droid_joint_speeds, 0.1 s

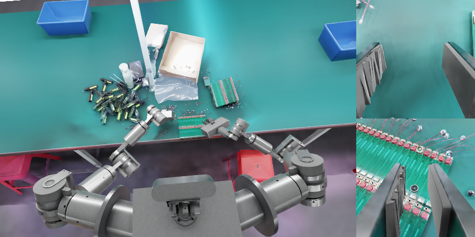R joints 130 -56 -134 -100 22 69 34, 531 -196 75, 68 36 -64, 45 -89 -3, 17. L joints 39 101 -55 -48 -17 81 -43, 583 58 35, 22 -28 -94, -14 -96 25, 43. Camera -105 10 1381, 46 -2 -89, -8 -100 -2

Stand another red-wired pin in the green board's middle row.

[0.00, 0.00, 0.00, 0.00, 0.00, 0.00, 0.00, 0.82, -0.19, 0.12, -0.14, 0.23, 0.13, 0.53, -0.99, 0.56]
